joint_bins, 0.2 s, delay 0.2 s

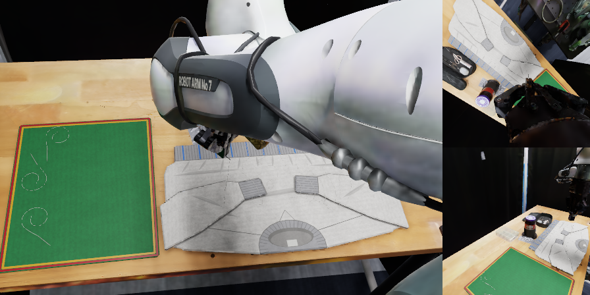R joints -4 -12 21 -141 7 131 -35, 435 138 225, -1 1 -100, -72 69 2, 0. Camera -8 214 856, 57 -10 -81, -6 -100 8

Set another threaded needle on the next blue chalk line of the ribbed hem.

123 142 129 130 122 143 158 1
